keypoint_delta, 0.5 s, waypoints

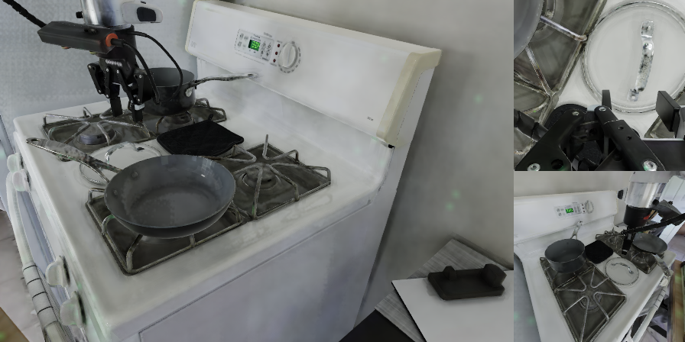R -246 287 657, 2 100 -1, -90 2 43, 49. Camera 412, 2 53 85, 100 -5 0

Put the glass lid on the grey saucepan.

R478496492486502494503499507
